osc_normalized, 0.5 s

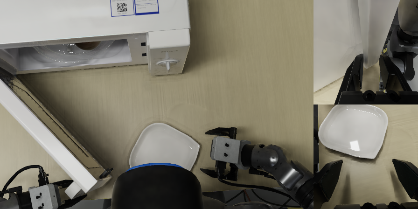R 134 -114 38, 15 73 -67, 98 -21 -1, 81. L 65 174 96, 17 -88 -45, -98 -19 0, 24. Camera 99 7 959, 16 -1 -99, -6 -100 0

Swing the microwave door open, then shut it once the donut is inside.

[-0.002, 0.000, -0.001, 0.000, 0.000, 0.000, -1.00, 0.436, -0.445, 0.010, -0.004, 0.004, 0.481, 1.00]
